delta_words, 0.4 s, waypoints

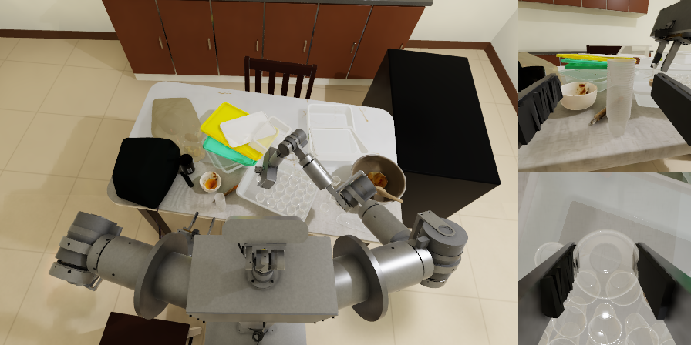R 37 1279 669, -29 96 4, 11 0 99, 40. L -204 1253 467, 32 -6 95, 95 -1 -32, 72. Camera 1382, 2 87 48, 100 -2 0

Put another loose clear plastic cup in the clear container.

R down 12 tipaway 0 close 2 L right 0 close 1
